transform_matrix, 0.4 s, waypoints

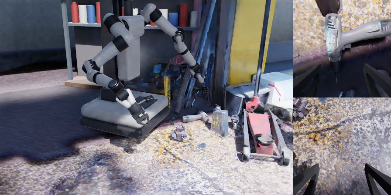R 370 -420 289, 42 43 -80, 69 -72 -2, 74. L 433 376 160, 8 -12 -99, -82 -57 0, 71. Base. Camera 961 -1588 901, -42 84 -34, 89 45 0
right matrix: 0.583 0.695 0.421 0.370 0.546 -0.719 0.429 -0.420 0.601 -0.020 -0.799 0.289; gripper: 0.074
left matrix: 0.564 -0.822 0.079 0.433 -0.814 -0.569 -0.118 0.376 0.142 0.002 -0.990 0.160; gripper: 0.071
base: 0.000 0.000 0.000

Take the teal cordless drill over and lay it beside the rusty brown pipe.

right matrix: 0.591 0.690 0.417 0.369 0.545 -0.723 0.424 -0.419 0.594 -0.023 -0.804 0.282; gripper: 0.075
left matrix: 0.557 -0.826 0.084 0.431 -0.818 -0.563 -0.118 0.374 0.145 -0.003 -0.989 0.158; gripper: 0.072
